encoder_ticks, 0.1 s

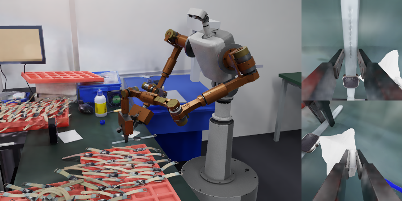R joints 145 -92 -117 -92 0 77 27, 472 -33 24, 63 26 -73, 37 -93 0, 8. L joints 2 90 -23 -56 -59 87 -66, 538 67 12, 1 0 -100, 0 -100 0, 20. Camera 968 1679 860, -32 -88 -34, -94 34 0
3695,1002,712,1003,2042,2921,2353,8,2066,3071,1784,1409,1376,3040,1295,20

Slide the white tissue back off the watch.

3692,1018,720,1001,2058,2901,2349,5,2066,3071,1784,1409,1376,3040,1295,18
